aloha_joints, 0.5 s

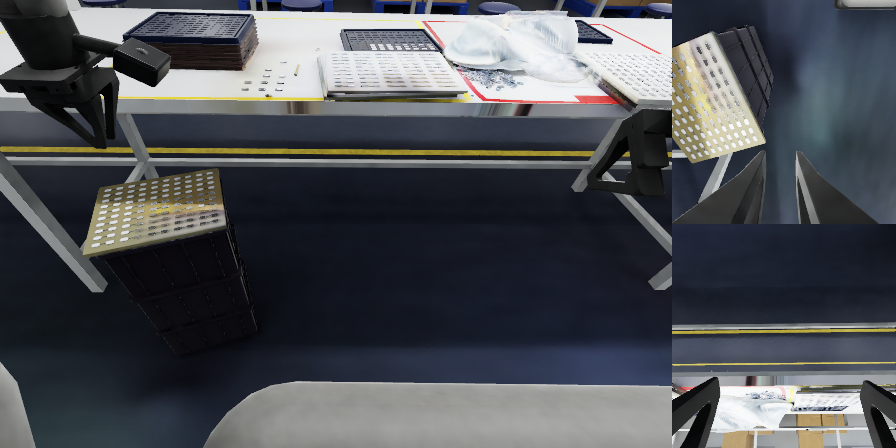R joints 59 91 126 -126 34 -66 -99, 321 -246 107, 56 3 -83, -1 100 3, 89. L joints -81 85 -61 -110 6 15 -89, 430 348 78, 1 0 -100, -100 1 -1, 19. Torso joints 321. Base. Camera 62 59 302, 70 -1 -71, 0 -100 2
[-1.407, 1.488, -1.060, -1.917, 0.102, 0.257, -1.550, 0.21, 1.031, 1.597, 2.202, -2.200, 0.590, -1.152, -1.733, 0.99, 0.321, 0.000, 0.000, 0.000]

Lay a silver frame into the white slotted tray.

[-1.407, 1.488, -1.060, -1.917, 0.102, 0.257, -1.550, 0.22, 1.031, 1.597, 2.202, -2.200, 0.589, -1.152, -1.733, 0.99, 0.321, 0.022, -0.011, 0.000]
